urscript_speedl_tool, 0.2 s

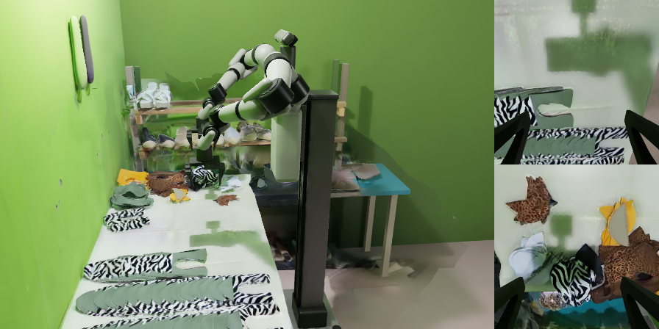R -188 582 1800, -2 100 0, -99 -2 -11, 89. L -143 593 1434, 3 100 0, 99 -3 11, 89. Base. Camera 818, 0 34 94, 100 0 0

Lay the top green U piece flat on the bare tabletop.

speedl(in_tool([0.000, 0.000, 0.000, 0.00, 0.00, 0.00]), a=5) # right
rq_move(2) # right
speedl(in_tool([0.000, 0.000, 0.000, 0.00, 0.00, 0.00]), a=5) # left
rq_move(2) # left
set_base([0.048, 0.010, 0.00])
